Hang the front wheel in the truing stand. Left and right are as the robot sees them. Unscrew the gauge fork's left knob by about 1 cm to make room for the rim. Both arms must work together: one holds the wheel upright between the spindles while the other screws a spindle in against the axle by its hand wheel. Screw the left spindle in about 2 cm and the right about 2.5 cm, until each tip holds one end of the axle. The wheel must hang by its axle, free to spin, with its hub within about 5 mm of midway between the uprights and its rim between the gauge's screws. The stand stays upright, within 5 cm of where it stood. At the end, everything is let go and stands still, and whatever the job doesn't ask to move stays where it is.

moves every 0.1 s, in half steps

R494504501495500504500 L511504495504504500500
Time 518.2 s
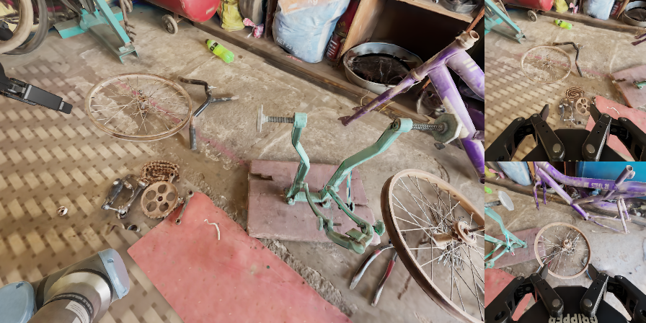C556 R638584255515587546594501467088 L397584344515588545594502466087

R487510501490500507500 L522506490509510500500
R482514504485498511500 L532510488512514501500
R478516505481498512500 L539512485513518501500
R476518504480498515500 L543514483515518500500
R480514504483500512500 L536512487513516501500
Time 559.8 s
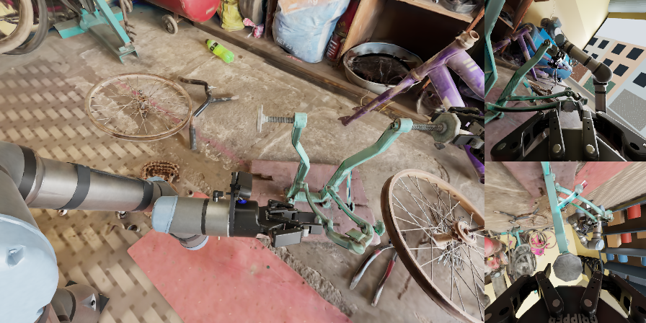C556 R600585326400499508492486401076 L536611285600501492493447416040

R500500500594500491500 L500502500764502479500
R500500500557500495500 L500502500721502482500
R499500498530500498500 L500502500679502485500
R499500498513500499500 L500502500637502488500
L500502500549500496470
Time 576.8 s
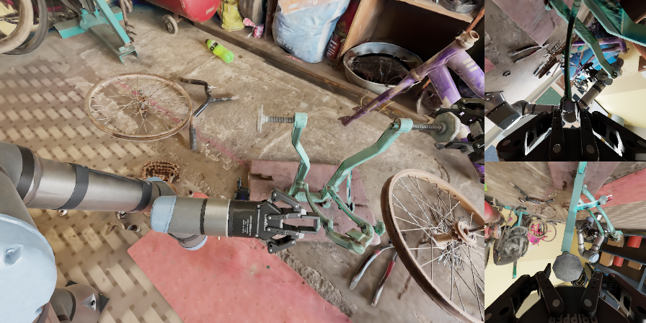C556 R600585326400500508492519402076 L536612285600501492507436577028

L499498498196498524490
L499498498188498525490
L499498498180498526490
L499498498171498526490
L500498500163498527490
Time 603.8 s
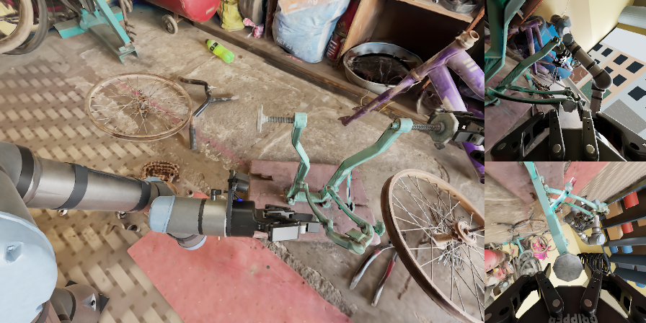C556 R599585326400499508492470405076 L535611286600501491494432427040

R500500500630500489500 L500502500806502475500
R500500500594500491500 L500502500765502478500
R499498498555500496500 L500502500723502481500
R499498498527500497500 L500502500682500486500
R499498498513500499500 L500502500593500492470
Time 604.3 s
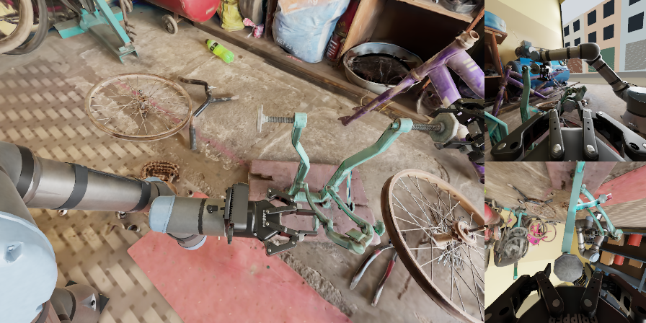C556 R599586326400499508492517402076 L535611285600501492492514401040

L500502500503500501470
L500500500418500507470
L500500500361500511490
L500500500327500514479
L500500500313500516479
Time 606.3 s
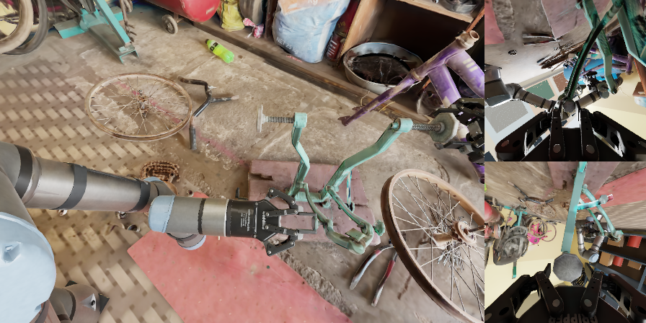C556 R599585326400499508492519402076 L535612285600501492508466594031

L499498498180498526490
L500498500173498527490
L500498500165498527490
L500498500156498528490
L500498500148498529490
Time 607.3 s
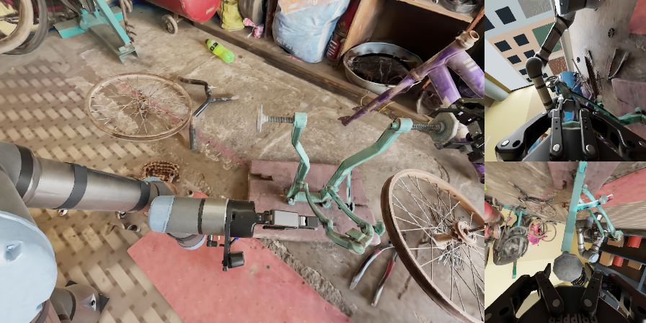C556 R599585326400499508492519402076 L535611285600500492501598518031

L500500500098498534490
L500500500138498530490
L500500500176498528490
L500500500216498524490
L500500500256498521490
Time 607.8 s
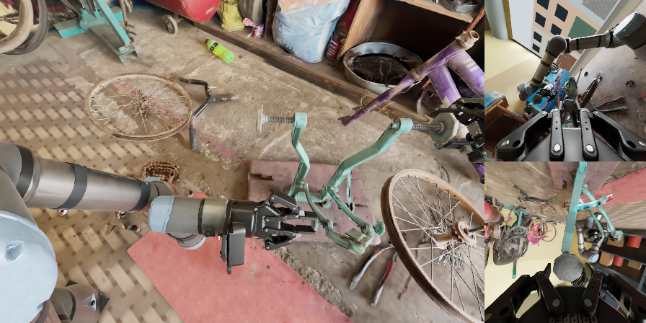C556 R599585326400499508492519402076 L535611285600501492495583444031

L500500500296498517490
L500500500334498514490
L500500500374500511490
L500500500414500507490
L500500500451500504490
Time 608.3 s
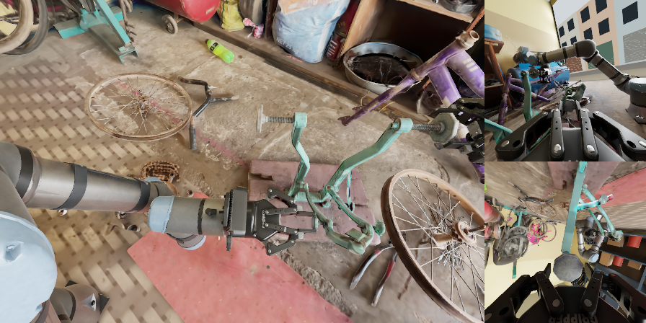C556 R599585326400499508492519402076 L535611286600501492492516402031

L500500500475500502490
L500500500487500501490
L500500500494500501490
hold
hold
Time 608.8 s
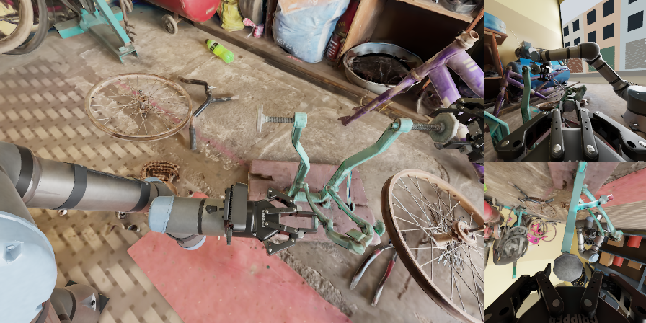C556 R599585326400499508492519402076 L535611286600501492492508401031

hold
hold
R500500500547500497500 L500500500500500500515
R500500500593500492500 L500500500500500500515
R500500500589500494460 L487500501504500500526
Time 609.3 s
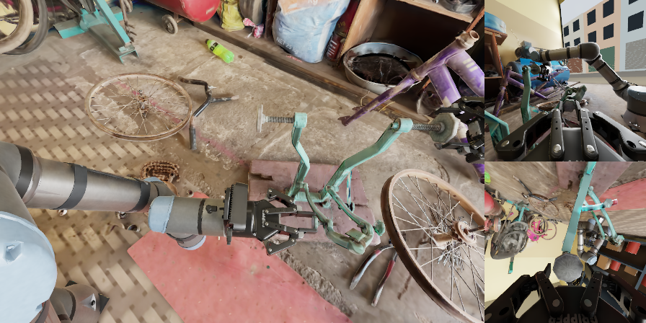C556 R599586326400499508492534406076 L535611286600501492492507401032

R500500500571500493460 L476500504509500500526
R500500500542500497460 L466498506513500499523
R500500500519500498490 L458498508515498500511
R500500500508500499460 L454496509517498499500
R500500500502500499460 L452496510517498499500
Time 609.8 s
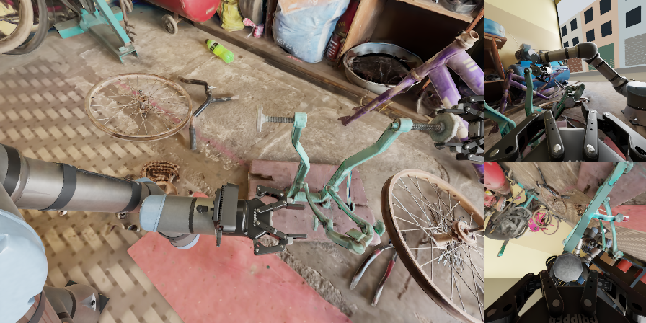C556 R599586326400500508493555417066 L530611286600501492492514401057

R500500500500500500460 L454496509517498499500
R500500500483500501490 L455494513517498499510
R500500500469500503490 L454492516517496499510
R500500500454500505490 L455492517517496499510
R500500500443500505490 L456490519517496499510
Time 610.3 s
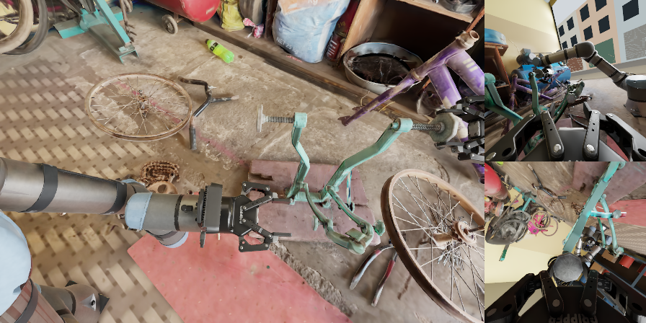C556 R599586326400500508493546412066 L523610288600502494493523403065

R500500500439500505490 L457490521519494498500
R500500500437500506490 L457490521520494500500
R500500500450500505490 L464492518515496500500
R500500500450500505490 L467490519515494500507
R500500500447500504490 L468488523515494500507
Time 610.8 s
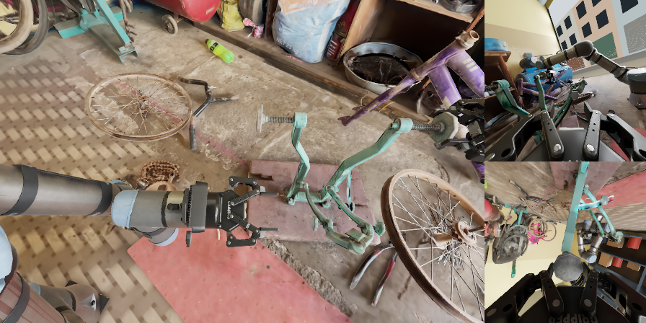C556 R599585326400499508492519402066 L517609291600502496496531405066

R500500500441500506490 L466486526515494500507
R500500500439500505490 L464486529518492501507
R500500500437500506490 L463486529518492501500
R500500500435500507490 L463486529518492501500
R500500500450500505490 L471488524515494500500
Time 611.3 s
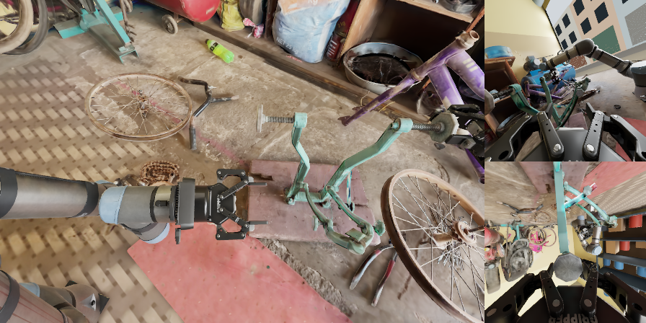C556 R599585326400499508492488401066 L512607295600502500499540408073

R500500500450500505490 L471488524515494500507
R500500500448500505490 L472488525515494500507
R500500500443500505490 L468486527515494500507
R499500498439500505490 L467484530518492501507
R499500498437500506490 L465484530518492501500
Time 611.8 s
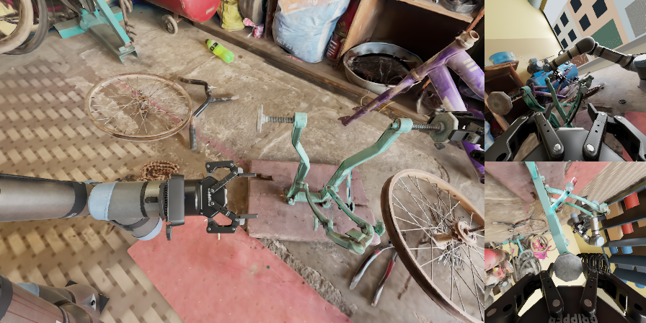C556 R599585326400499508493464407066 L508605299600502503502547412080

R499500498437500506490 L465484530518492501500
R499500498450500505490 L474488525513494501500
R499500498467498504514 L474488526515494500505
R499500498481498502511 L475486528515496500505
R499500498492498501511 L474484531518496501505
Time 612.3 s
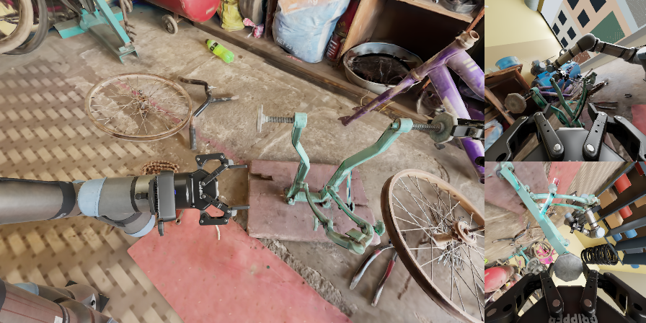C556 R599585326400499509494441420068 L503602303600502507505555417082

R499500498498498501511 L473482534520496500505
R500500500502500499507 L474480535522496499500
L479484531517498499500
R500500500521500497500 L482482534520500500500
R500500500540500496500 L487480534520500500500
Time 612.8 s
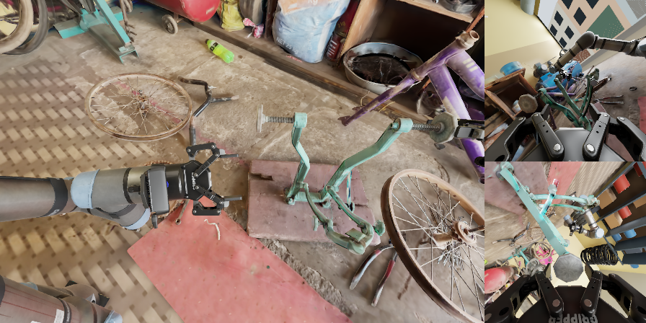C556 R599586326400499508494442419076 L499600308600501508506563422085

R499498498557500495500 L488478538522502499500
R499496498569500494500 L490476542522502499500
R499496498574500494500 L491476543522504499500
R499496498576500495500 L493478544522506501500
R499496498578500494500 L498478545522506501500
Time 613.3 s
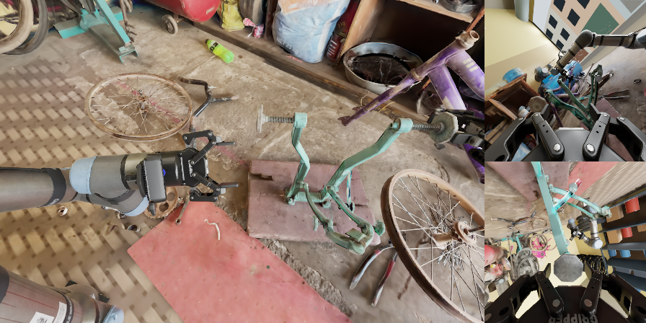C556 R599585326400499508493473404076 L498596314600500507505571430085

R500498500578502494500 L500478544522508501500
R500500500576502493500 L502476545524508500500
R500500500576502493500 L502476545523508499500
R500500500559502494500 L503480536517506499500
R500498500561500495500 L503482536517506499500
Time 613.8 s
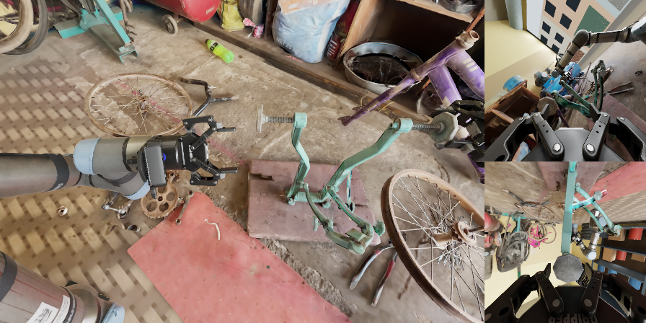C556 R599586326400499508492511401076 L498593320600499503502579439085

R500498500561500495500 L503482536518506501500
R500498500563500494500 L503482538518508501500
R500498500563500494500 L503482538518508501500
R500500500559500496500 L503482536518508501500
R500500500555500496500 L504482533517506499500
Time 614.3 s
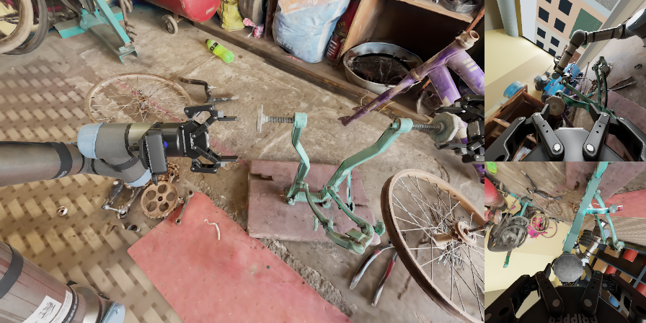C556 R599586326400500508493542409076 L499590325600500499500584446085

R500500500547500497500 L503486527513504501500
R500500500531500497500 L502486525513504499500
R500500500521500497500 L501488523511504500500
R500500500511500500500 L501490523511504500500
L501490522509504500500
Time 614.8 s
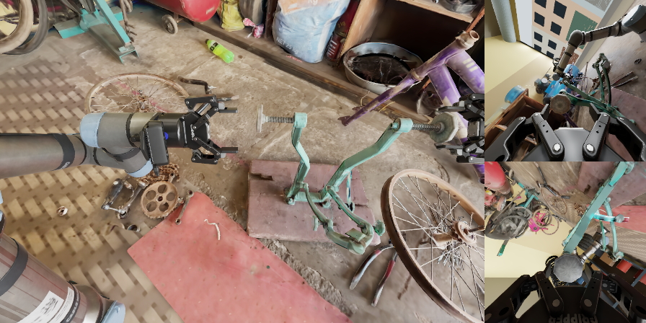C556 R599586326400500508493556417076 L499588329600500496498588452085

L502490519509504500500
L502492519509504500500
L501492517507502501500
L502494514507502501500
L502494514506502499500
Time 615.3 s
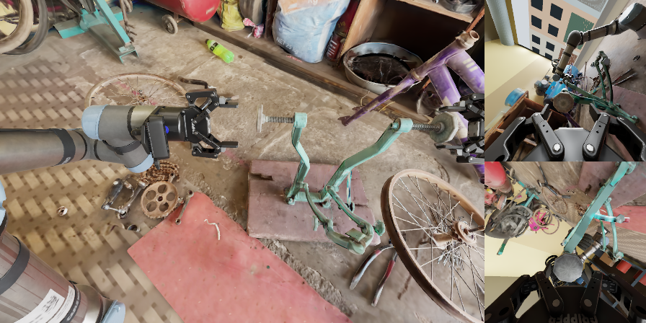C556 R599586326400499508493557418076 L499587331600500494497590456085

L501494513
L500494511
L500496511504502500500
L500496511
L500496511
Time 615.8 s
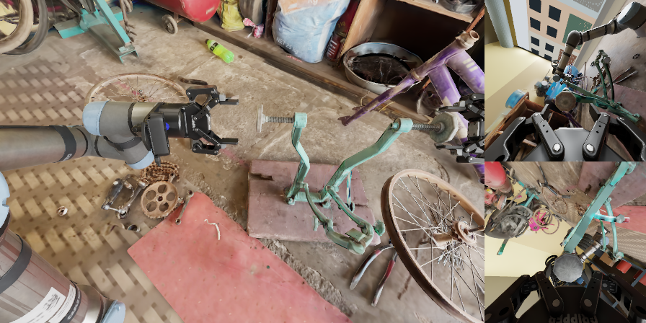C556 R599586326400499508493556418076 L499586332600500493497591458085

L500496509504502500500
L501494508
L501494508
L501494508504502500500
L501496508
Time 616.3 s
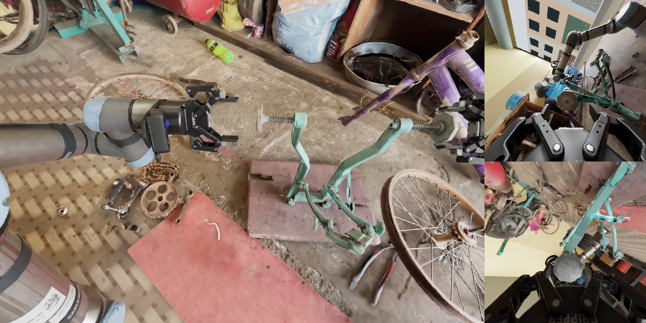C556 R599586326400499508493556418076 L499586333600501493497592460085

L500496511
L500496509504500500500
L501498506
L500498504
hold
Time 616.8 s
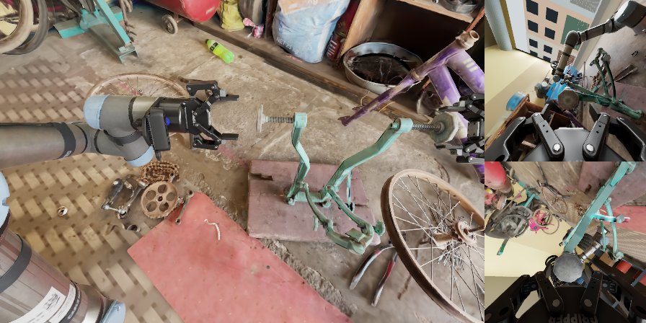C556 R599586326400499508493556418076 L499585334600501492496592462085

hold
hold
hold
L501500502451500504500
L501500502405500507500
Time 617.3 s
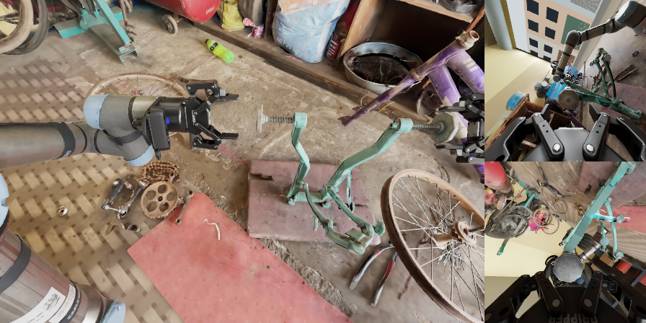C556 R599586326400499508493556418076 L499585335600501492496590457085

L500500500361500511500
L500502500332500515500
L509502500357500512495
L517502499388500509495
L524502496426500506495
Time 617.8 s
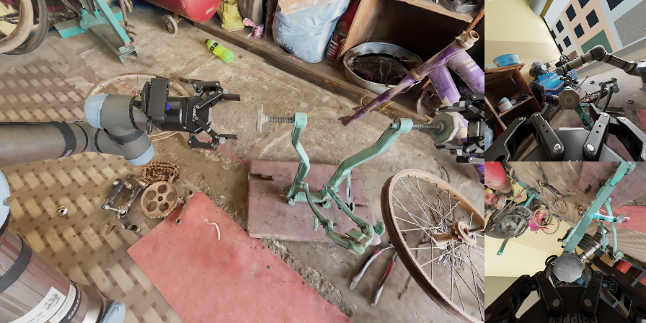C556 R599586326400499508493556418076 L500585335600501492492541409083

L529502496451500504490
L529502496469500503500
L527502497475500502500
L523502497481500502500
L521504497484500503500
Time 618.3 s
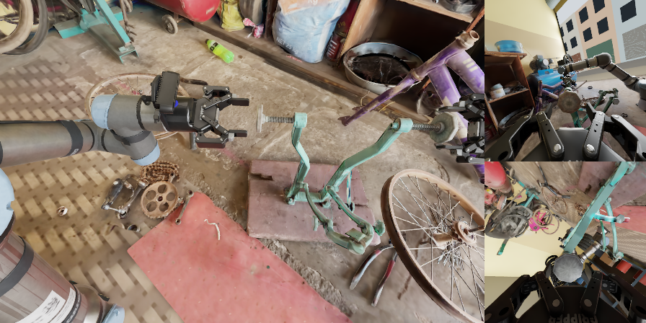C556 R599586326400499508493556418076 L504585335600501492492524403075

L519504498486500502500
L517504499487500501500
L517502499489500500500
L517502499489500500500
L514502498491502500500
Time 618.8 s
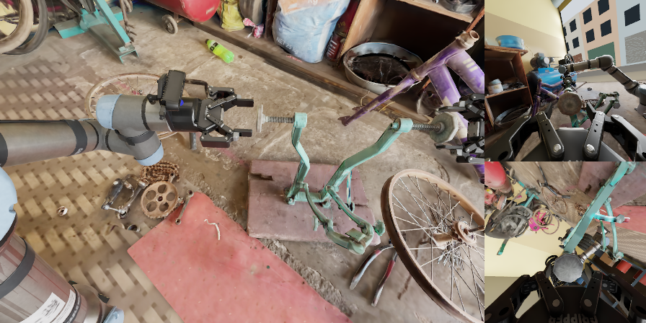C556 R599586326400499508493556418076 L506585335600501492492518402075

L514502498491502500500
L512502497492502501500
L510502498492500501500
L510502498492500501500
L510502498494500501500
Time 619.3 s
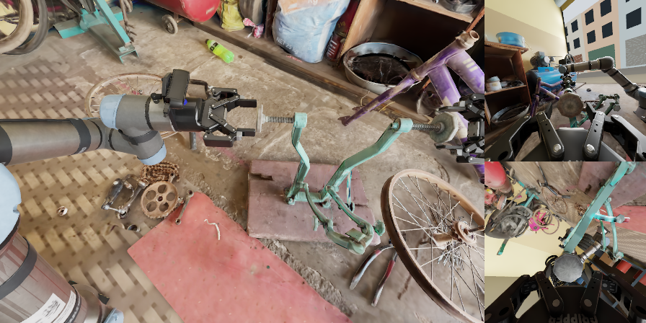C556 R599586326400499508493556418076 L508585335600501492492514401075

L510502498494500501500
L510502498494500501500
L510502498494500501500
L510502498494500501500
L510502498494500501500
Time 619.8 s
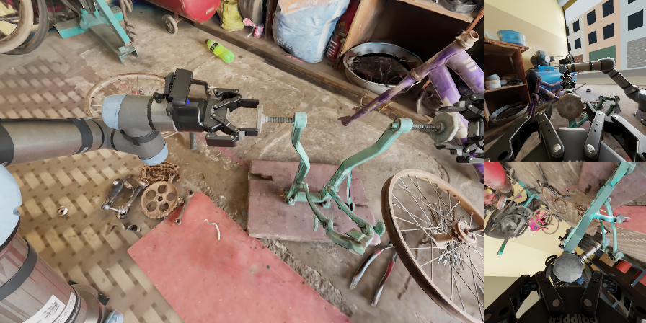C556 R599586326400499508493556418076 L509585334600501492492511401075

L510502498494502501500
L508504499494502501500
L506504499
L505504498
L504502498
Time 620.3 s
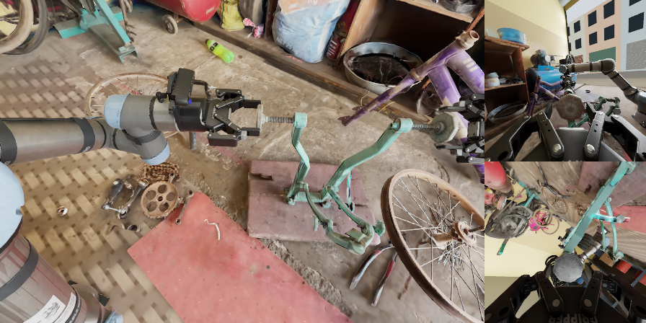C556 R599586326400499508493556418076 L510585334600501492492508401075

L503502497
hold
hold
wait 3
L500500500500500500494
L500500500500500500494
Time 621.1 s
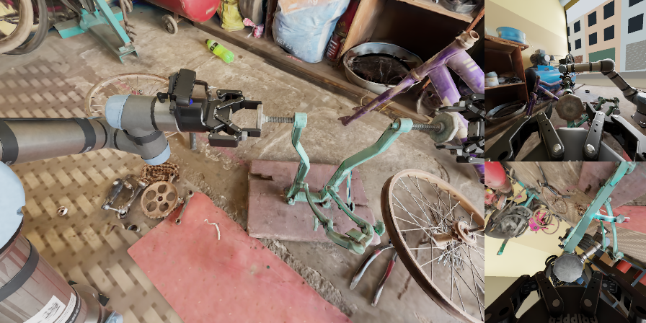C556 R599586326400499508493556418076 L511585334600501491491508401075

L500500500500498500494
hold
hold
hold
hold
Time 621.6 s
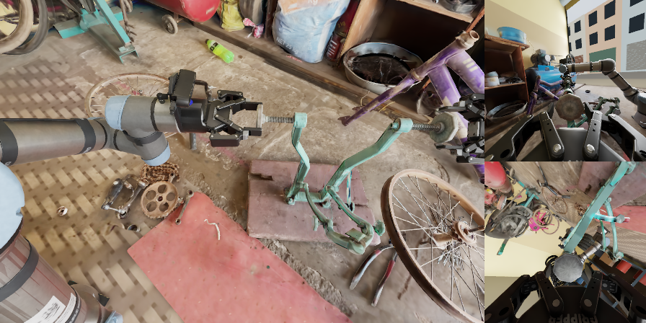C556 R599586326400499508493556418076 L511585334600501492492507401069

L500500500549500496470
L500500500597502492470
L500500500641502488470
L500500500671502486490
L501500502685502484481
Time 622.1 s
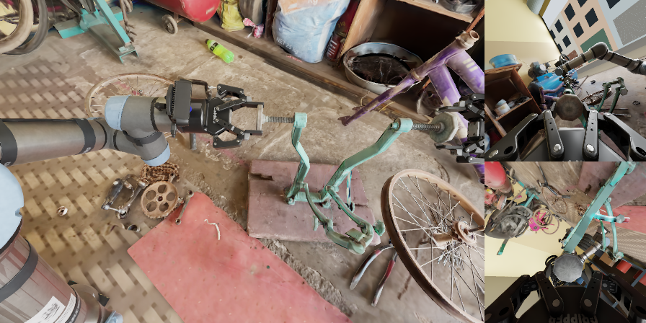C556 R599586326400499508493556418076 L511585334600501492493554416058

L501500502693502483481
L501500502700502483481
L501500502709502483490
L501500502713502483490
L501500502719502483490
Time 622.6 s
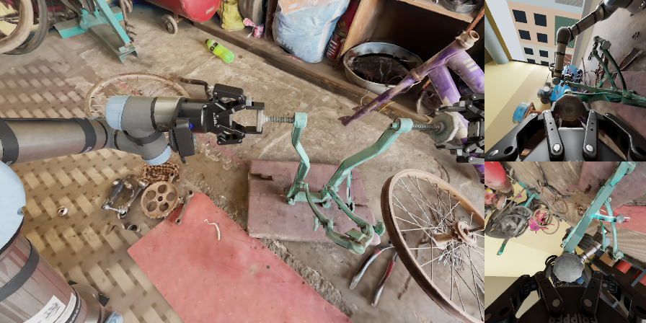C556 R599586326400499508493556418076 L511585334600501492499600491058

L501500502728502481490
L501500502734502481490
L501500502742502479490
L501500502748502479490
L501500502757502479490
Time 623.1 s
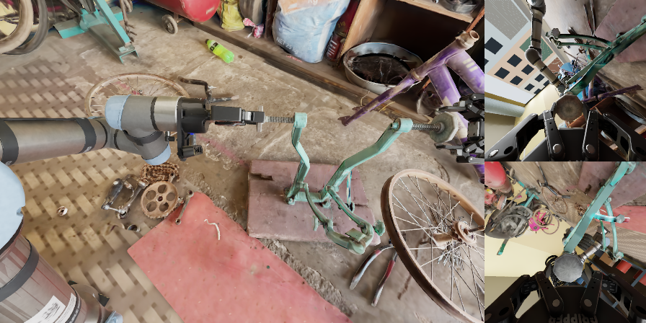C556 R599586326400499508493556418076 L511585334600500492505570571058

L501500502764502479490
L501500502770502478490
L501500502778502477490
L501500502784502476490
L501500502792502475490
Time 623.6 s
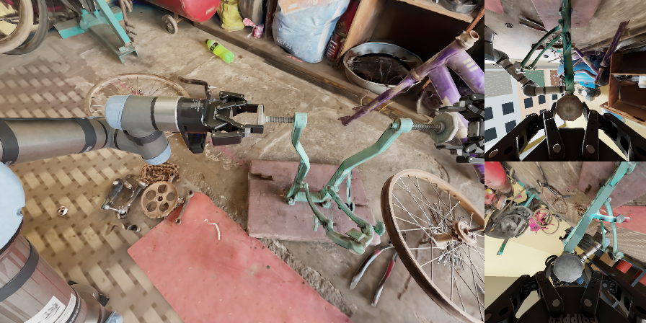C556 R599586326400499508493556418076 L511585334600500492508489599058

L501500502799502476490
L501500502808502475490
L501500502816502473490
L501500502822502473490
L501500502830502471490
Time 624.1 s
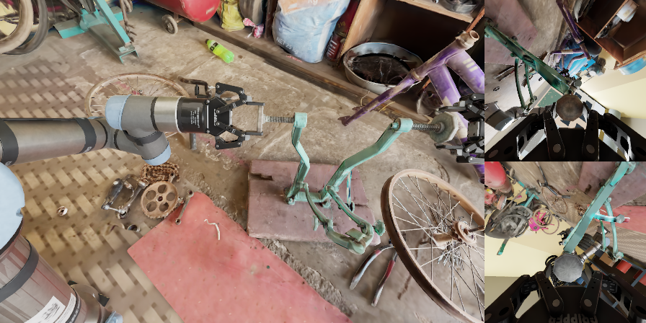C556 R599586326400499508493556418076 L511585334600500491505417555058

L501500502839502472490
L501500502845502471490
L501500502854502470490
L501500502860502469490
L501500502869502470490
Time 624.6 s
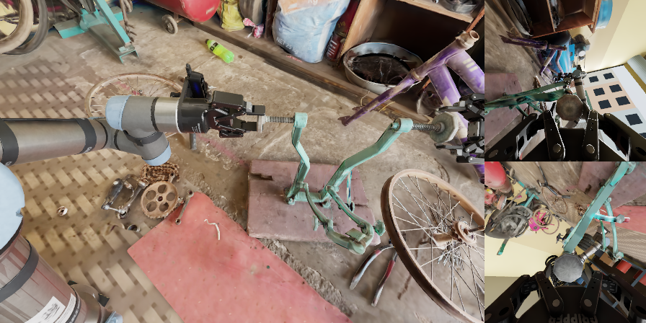C556 R599586326400499508493556418076 L511586334600501491498404471058

L501500502877502468490
L501500502883502468490
L501500502844502472490
L501500502803502474490
L501500502764502479490
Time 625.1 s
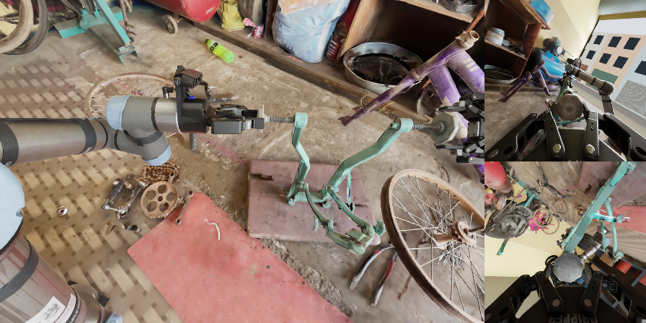C556 R599586326400499508493556418076 L511585334600501492493462408058

L501500502723502481490
L501500502681502484490
L501500502594500491514
L501500502506500499511
R500500500497500499460 L499500503422500506511
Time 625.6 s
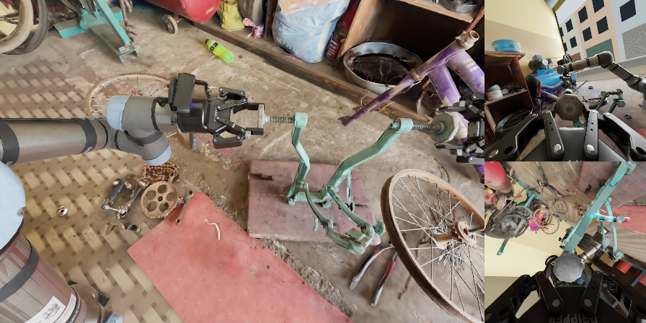C556 R599586326400499508493556418076 L511585334600501492492522403060

R500500500496500500460 L499500503363500512511
R500500500447500504460 L501500502330500515507
R500500500401500508490 L501502502315500516500
R500500500359500512460 L500500500307500517500
R500500500332500515460 L500500500300500517500
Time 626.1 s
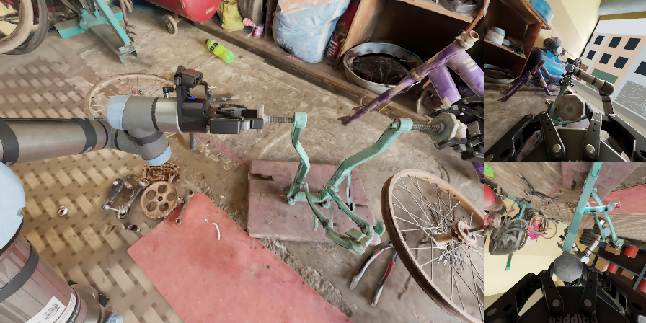C556 R599586326400499508492526404065 L511585334600501491493446416069

R500500500319500516460 L500500500294498518500
R500500500310500515490 L500500500287498517500
R500500500354500511514 L500500500279498518500
R499500498399500509512 L500500500272498519500
R499500498484500503512 L500500500266498519500
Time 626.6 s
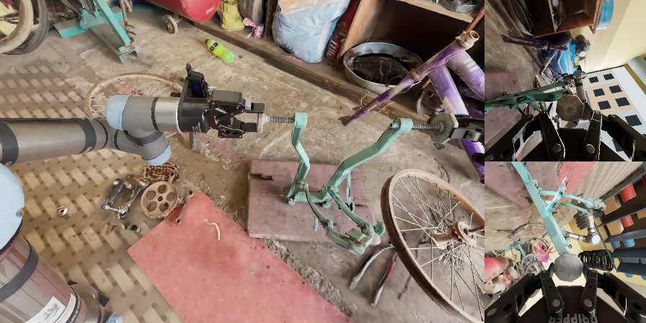C556 R599585326400499508493451413067 L511585334600501491500401489069

R499500498561500495512 L500500500258500521500
R499500498622500490507 L500500500249500520500
R500502500660500487500 L500500500243500521500
R500502500679500485500 L500500500235500522500
R501502502687500484500 L500500500228500523500
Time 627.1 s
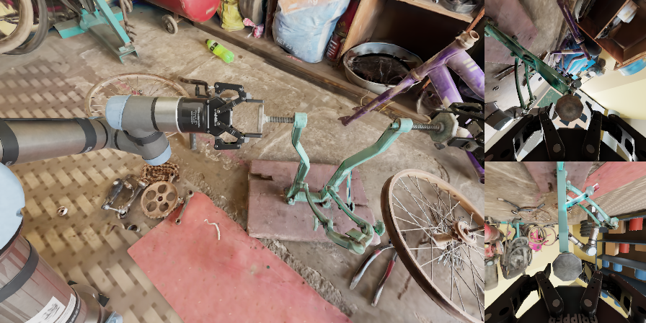C556 R599585326400499508492504400076 L511585334600500491506428569069

R501502502645500487460 L500500500219500522500
R501502502603500492460 L498500501211498524500
R501502502517500499460 L499500503203498525500
R500502500439500505490 L499500503195498526500
R501502502378500510460 L499502503189498527500
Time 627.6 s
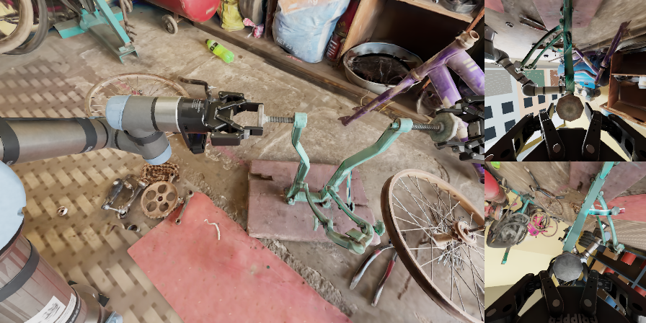C556 R599585326400499508493538408066 L511585333600500492508508599069

R501502502340500513460 L499502503180498526500
R500502500321500515460 L499500503173498527500
R500502500313500516490 L499500503167498528500
R500504500355500513514 L499500503161498528500
R499502498399500509510 L499500503153498530500
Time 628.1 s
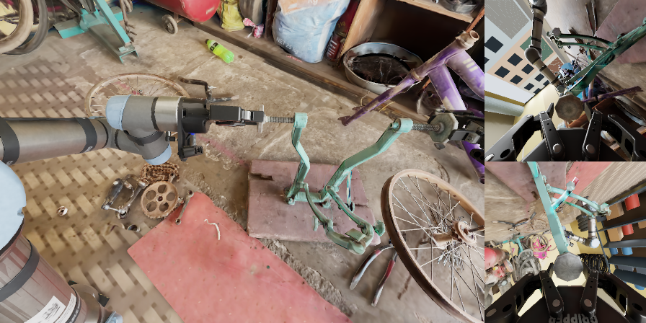C556 R599585326400499509492459409066 L511585334600500492504583556069

R499502498486498502510 L499500503146498530500
R499502498561498495510 L499502503138498532500
R500502500622500490506 L499502503131498530500
R500502500660500487500 L499502503125498531500
R501504502630500489500 L499500503165498528500
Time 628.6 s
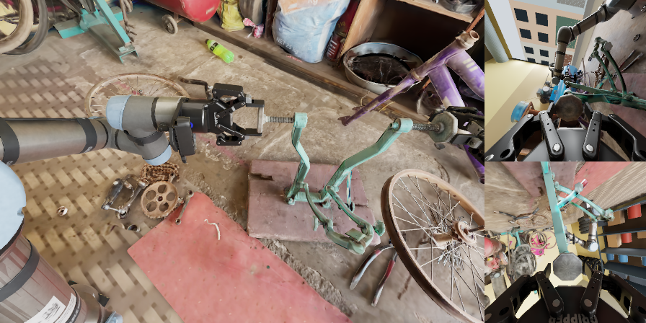C556 R599585326400499508492486401076 L511585334600501492497596471069

R500504500594500491500 L499500503208498525500
R500504500557500495500 L499500503247498521500
R500504500530500498500 L499500503290498518500
R500500500515500500500 L499500503329498514500
R500500500506500499500 L499500503371500510500
